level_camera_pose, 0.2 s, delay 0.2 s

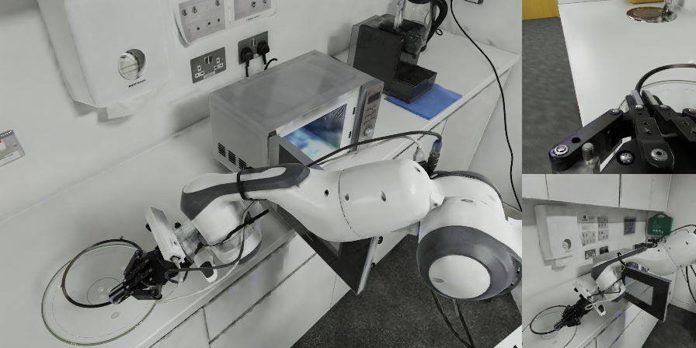R -294 746 473, -82 36 -45, -48 2 88, 6. Camera 862, 0 66 75, 100 0 0
R426686368418536455452502588006

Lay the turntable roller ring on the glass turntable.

R420703370416534457454500589000
